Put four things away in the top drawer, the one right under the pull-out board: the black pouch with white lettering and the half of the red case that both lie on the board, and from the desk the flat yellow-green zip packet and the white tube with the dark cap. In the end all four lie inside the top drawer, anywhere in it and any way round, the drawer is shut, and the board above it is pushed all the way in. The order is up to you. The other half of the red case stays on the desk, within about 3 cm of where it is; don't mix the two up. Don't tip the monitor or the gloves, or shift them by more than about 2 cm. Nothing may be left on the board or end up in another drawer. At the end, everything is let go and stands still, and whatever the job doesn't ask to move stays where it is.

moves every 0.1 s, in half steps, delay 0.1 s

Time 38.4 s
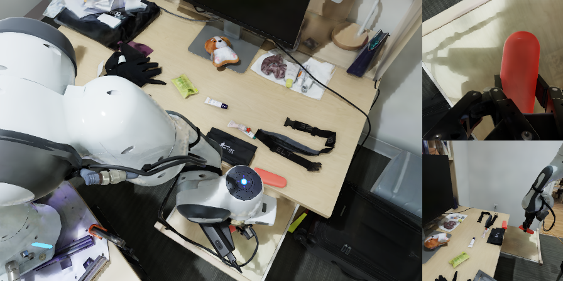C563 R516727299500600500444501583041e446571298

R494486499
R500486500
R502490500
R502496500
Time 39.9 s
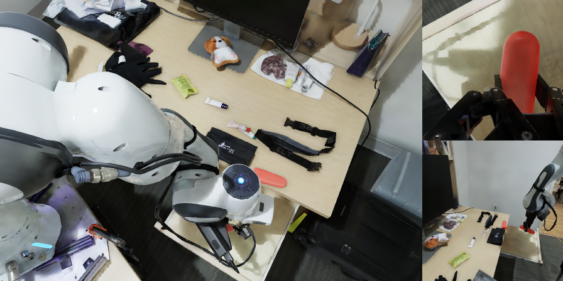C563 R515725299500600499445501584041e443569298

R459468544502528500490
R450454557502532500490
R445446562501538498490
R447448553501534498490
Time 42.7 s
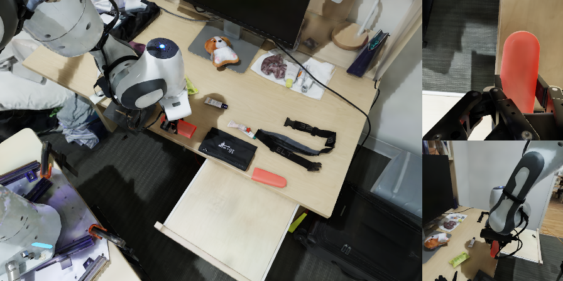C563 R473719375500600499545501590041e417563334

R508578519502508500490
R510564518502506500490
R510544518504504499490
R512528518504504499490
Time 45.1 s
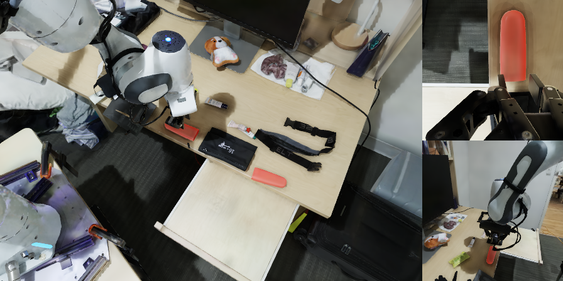C563 R478708373501600503548497587032e414558329

R475496479495498503500
R480496484494498501500
R485492487
R492490492
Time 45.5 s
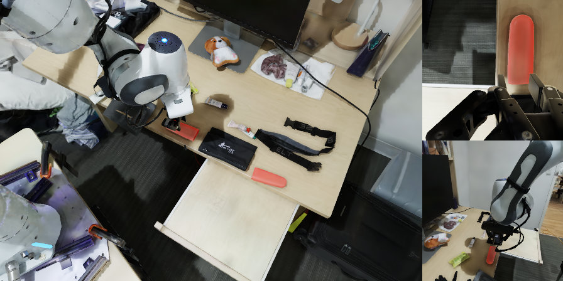C563 R476709371501600500547499588032e413557328

R495490495
R498492499
hold
hold
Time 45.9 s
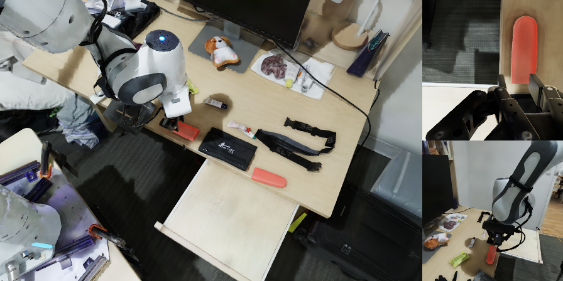C563 R475707371500600500547500588032e412556327

hold
R502504501
R502504501
R502504501
R502504501
R502504501
R502504501
R502504501
R505506497e505504505
R512514483499502502500e510508508
R526524461497502503500e519514512
R540538433495502505500e530522516
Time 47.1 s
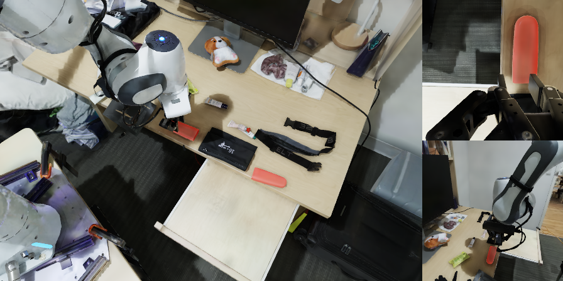C563 R476708369500600499548501588032e413557327

R550550408496502507500e541530519
R561560385494502510500e551538523
R568566367494502510500e559546525
R570570352494502510500e566554528
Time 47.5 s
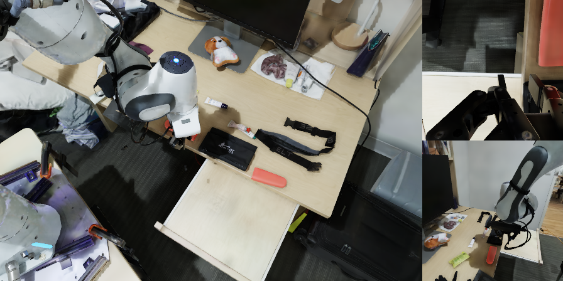C563 R483716349496600495551507586032e419561329

R569574338494502510500e572562526
R566574324494500510500e575568524
R559572314494500510500e579572521
R552568309494498508500e577576515
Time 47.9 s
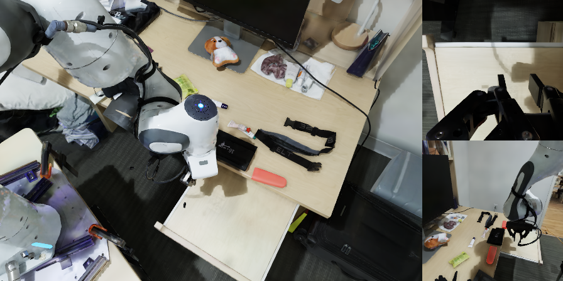C563 R490725325492599491552512584032e427568331

R543562307495498505500e576578511
R536556309495496503500e573578506
R527550315495496503500e568576503
R521542327494496501500e563574498
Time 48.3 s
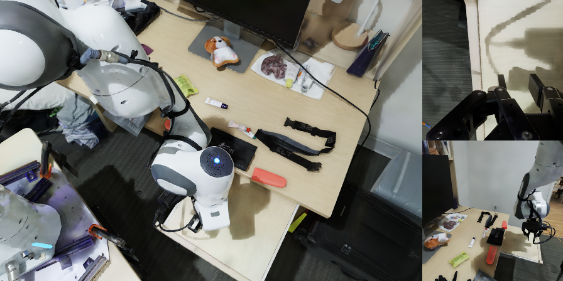C563 R494732294489599487552517584032e436576332

R516536340494494501500e557570497
R512530360494494499500e550564494
R510524383496494499500e542556494
R508520410496494499500e534546494
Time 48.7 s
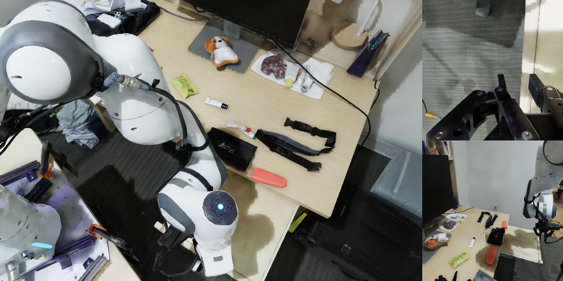C563 R495735269489598482551521583032e444585331

R506516439e524534496
R509514467e516524498
R509512486
R509510494
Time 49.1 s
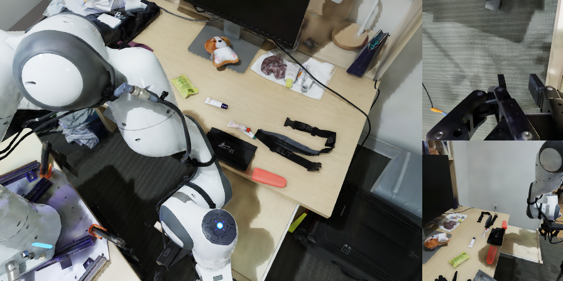C563 R495736264489597481550522583032e446588331

R507508496
R507508496
R505506495
R503506495
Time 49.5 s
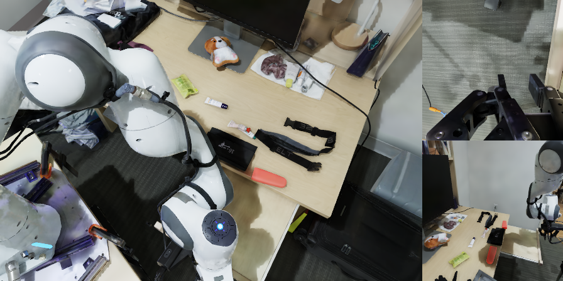C563 R495736264489598481550521584032e446588331

R503504495
hold
hold
hold
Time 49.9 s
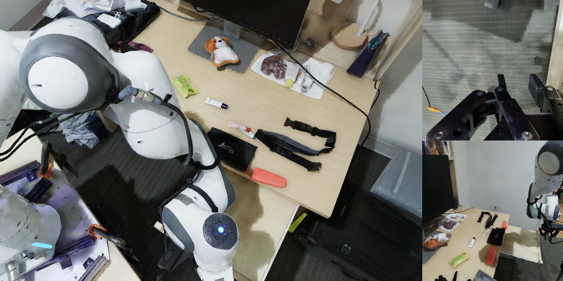C563 R496737263489598482550521584032e447589330

R499500504
R499500504
R499500504
R499500504
R499500504
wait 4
R500526502
R501554504
R503580503
R505596495
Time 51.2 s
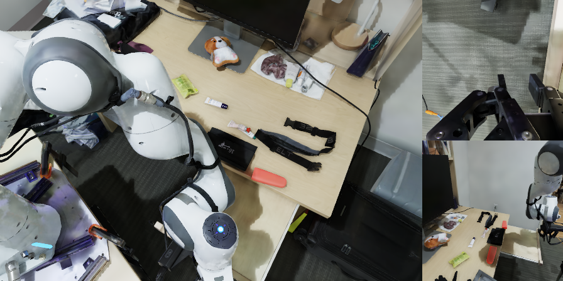C563 R495743266489598484550519584032e449593330

R514584497
R521566503
R527540512497498497500
R531522519499498494500
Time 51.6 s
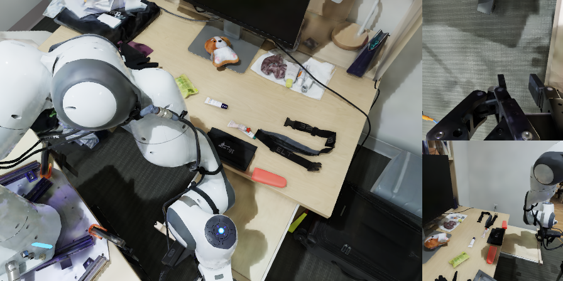C563 R496752268488598484549520585032e452599329

R537514536511500487500
R548512555525500482500
R556510571535500475500
R561504578541500474500
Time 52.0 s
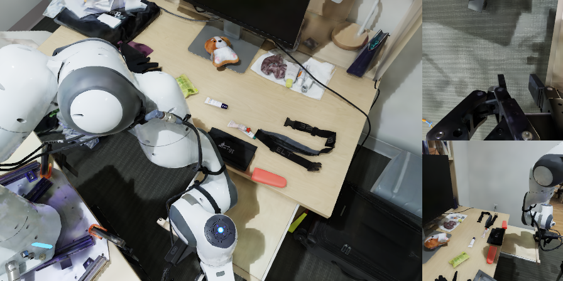C563 R499755273494599491551511585032e454600326

R564496580543500472500
R564490582543498472500
R564490582543498472500
R563490584543498472500
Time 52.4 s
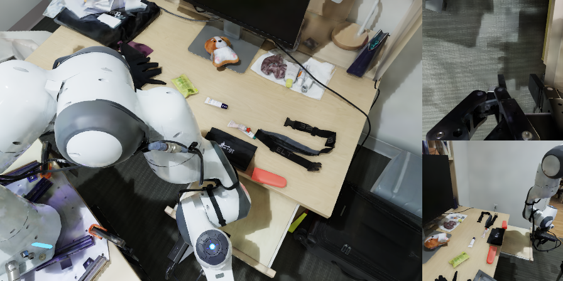C563 R506757284508599515551483584032e458597313

R564490588543498472500
R562490588543498472500
R562486590543498474500
R562484590543498474500
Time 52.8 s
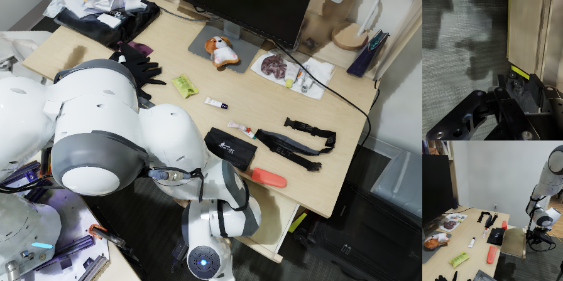C563 R513757294519593533548462579032e459596306

R560486589543498474500
R558488589541498474500
R555494588541498474500
R553498586541498474500
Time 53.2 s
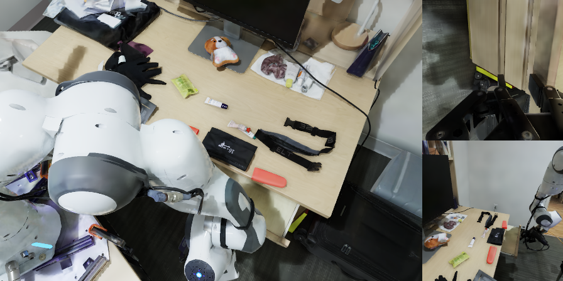C563 R521754306530580551542441569032e461597300

R551504587541498474500
R551508587541498474500
R551510589542498476500
R551510589542498476500
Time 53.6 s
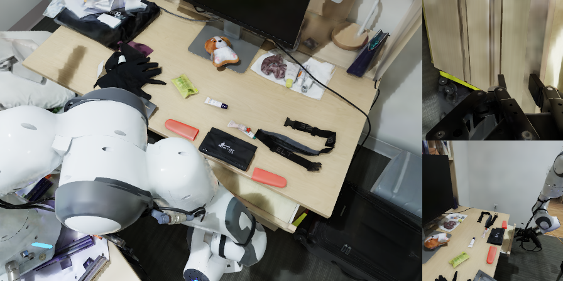C563 R527753318539563566533423554032e463603295

R552512591542498476500
R552514591542500476500
R552514591542500476500
R550516591542500476500
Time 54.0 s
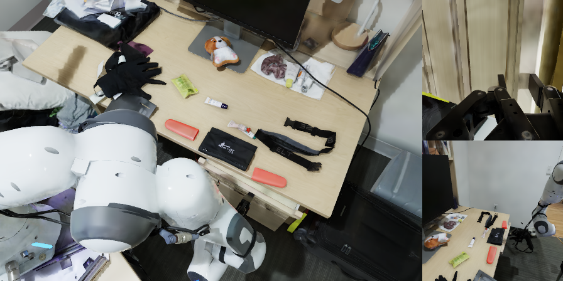C563 R535753329546543578523410537032e465613291

R547516588540498476500
R543520578534498480500
R534522566529498483500
R524522548520500487500
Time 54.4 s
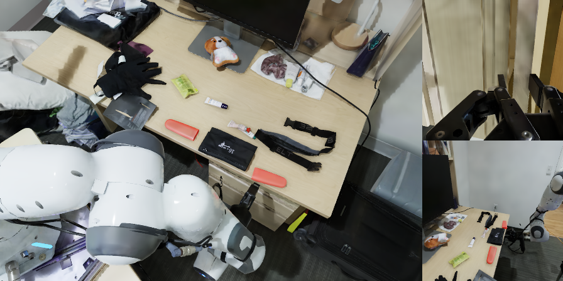C563 R542752341550521584511402518032e466625289

R517522539516500490500
R514520536513498493500
R512520534513498493500
R510518533511498495500
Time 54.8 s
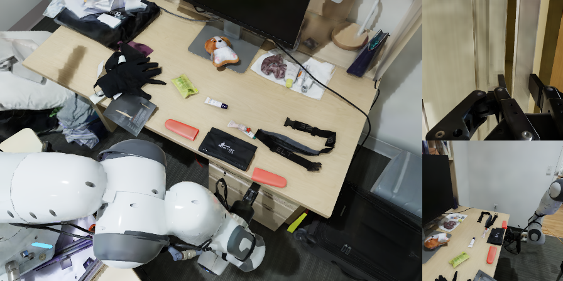C563 R544752344551514585507401512032e466632288

R507518531511498495500
R507518529511498495500
R505518530511498495500
R505518530512498497500
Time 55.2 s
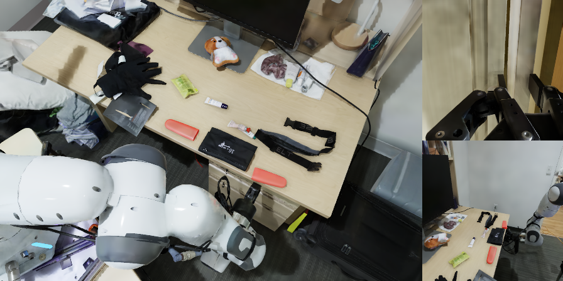C563 R546753347551509586504400508032e465636288

R502518524508498498500
R499516521
R495516515
R493516516
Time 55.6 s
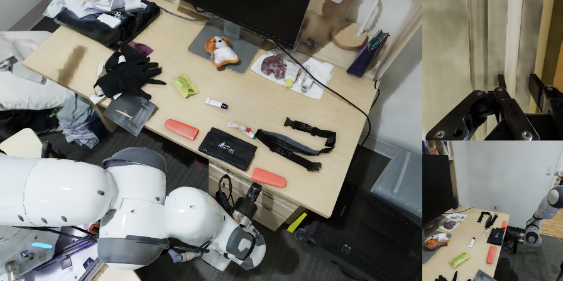C563 R547753348551506586502400506033e465639288

R493514516
R491514516
R491514516
R493512516
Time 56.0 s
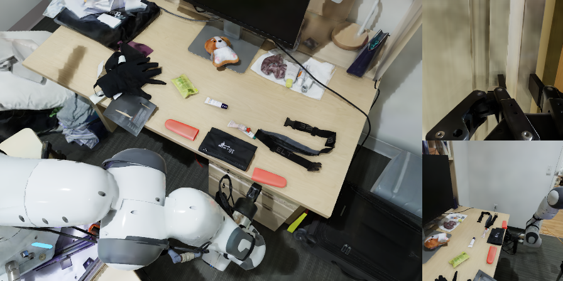C563 R547754348551505586502400505033e464640288

R493508514
R495506514
R495504514
R495502514
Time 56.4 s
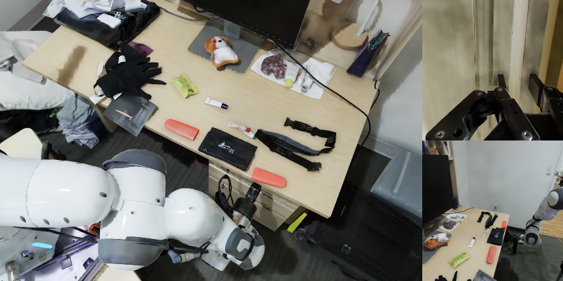C563 R547754348552505586502400505033e464641288

R495502514
R497502513
R497502513
R497502513
